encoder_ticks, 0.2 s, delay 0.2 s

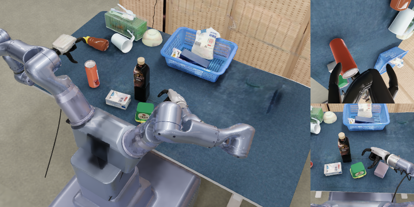R joints 26 -87 27 -115 -42 32 -43, 306 -30 93, -35 87 -33, 93 37 -1, 88, tips -37 80 129, -49 151 135, -46 76 90, -56 72 72, -63 75 50. L joints -6 -66 -5 -94 82 83 3, 348 429 168, 44 -57 -70, 87 8 48, 96, tips 30 74 132, 43 155 135, 39 78 82, 46 79 64, 56 80 46. Camera -506 -483 1207, 56 32 -77, 50 -87 0
2347,1062,2355,738,1572,2412,1558,88,-37,80,129,-49,151,135,-46,76,90,-56,72,72,-63,75,50,1976,1292,1991,981,2982,2995,2079,96,30,74,132,43,155,135,39,78,82,46,79,64,56,80,46

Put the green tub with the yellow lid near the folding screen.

2309,1025,2362,764,1523,2379,1580,96,-37,80,129,-49,151,135,-46,76,90,-56,72,72,-63,75,50,1976,1292,1991,981,2982,2995,2079,96,30,74,132,43,155,135,39,78,82,46,79,64,56,80,46
